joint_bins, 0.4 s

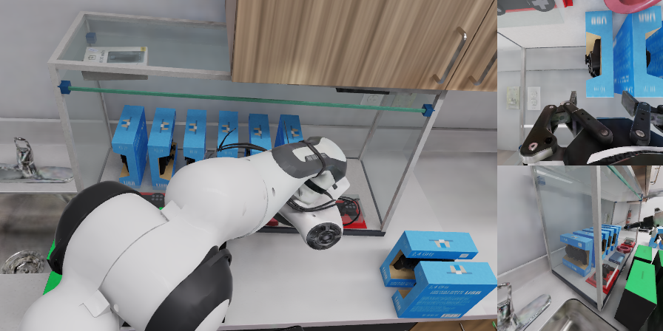R joints -60 19 16 -110 104 145 -128, 586 -482 203, 92 -12 -36, 13 99 0, 74. Camera -122 -204 923, 69 -14 -71, -10 -99 10

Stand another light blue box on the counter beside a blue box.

127 131 129 131 124 119 124 228
